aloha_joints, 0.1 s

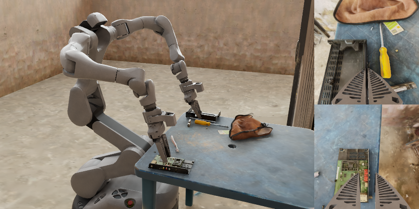R joints 11 -76 -94 -98 121 -54 -36, 538 -374 72, 30 1 -95, 4 -100 0, 41. L joints -40 57 147 -111 -127 10 34, 548 268 29, 43 -2 -90, -6 -100 0, 2. Camera 956 -1671 824, -32 88 -34, 94 34 0
[-0.694, 0.997, 2.567, -1.944, -2.225, 0.172, 0.598, 0.02, 0.188, -1.323, -1.636, -1.719, 2.106, -0.934, -0.628, 0.35]

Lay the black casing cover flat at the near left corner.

[-0.695, 0.999, 2.568, -1.944, -2.223, 0.174, 0.597, 0.17, 0.162, -1.309, -1.645, -1.704, 2.072, -0.906, -0.598, 0.35]
